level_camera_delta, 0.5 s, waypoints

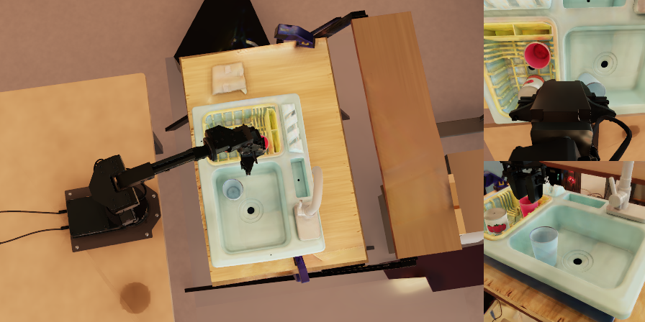R 3 1240 257, 1 100 -7, 11 -7 -99, 25. Camera 1381, -1 98 20, 100 1 0

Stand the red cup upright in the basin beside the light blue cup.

R531523564498496501500
